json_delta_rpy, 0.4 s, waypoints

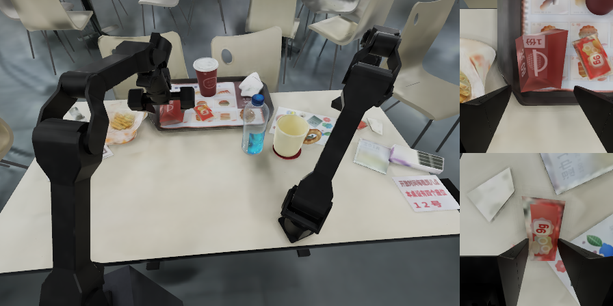R 246 -601 41, -16 -4 -99, -24 97 0, 36. L 461 -33 75, 33 -11 -94, -32 -95 0, 85. Camera -126 -2 547, 58 -24 -78, -38 -92 0

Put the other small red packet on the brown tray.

{"right": {"position": {"x": 39.7, "y": 33.6, "z": 4.3}, "rotation": {"roll": 1.2, "pitch": -1.3, "yaw": 22.4}, "grip": 0.35}, "left": {"position": {"x": -0.3, "y": -0.2, "z": -0.2}, "rotation": {"roll": 0.0, "pitch": 0.1, "yaw": 0.0}}}
